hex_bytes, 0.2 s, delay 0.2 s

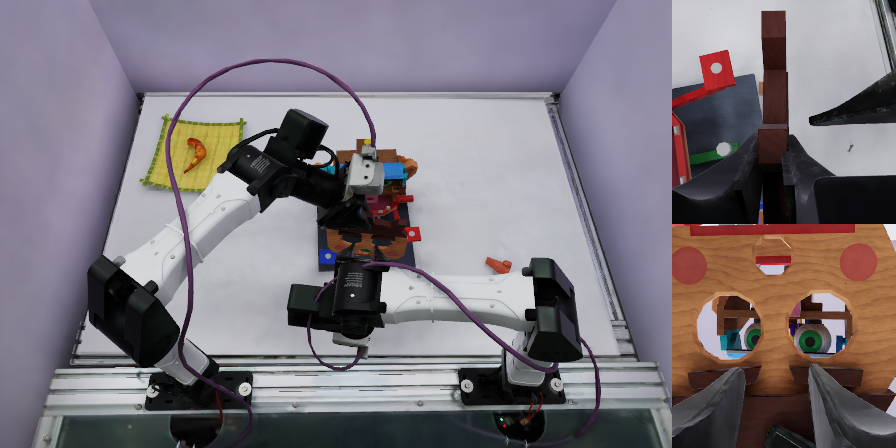R 60 747 358, 12 71 70, -99 3 14, 34. L 60 694 396, 87 48 -12, -14 0 -99, 12. Camera 954, 1 87 49, 100 -1 0

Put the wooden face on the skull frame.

8018017FE7FF8007FF93D88C6FB7D98947CF784FFF
